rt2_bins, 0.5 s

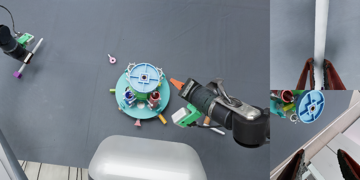R 363 -81 385, 52 52 -68, 14 73 67, 41. L 501 524 54, -2 0 -100, -35 -94 1, 11. Camera 159 23 1027, 26 3 -96, 10 -99 0

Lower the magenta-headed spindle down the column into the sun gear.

0 118 157 132 129 126 128 127 128 128 128 128 128 128 255
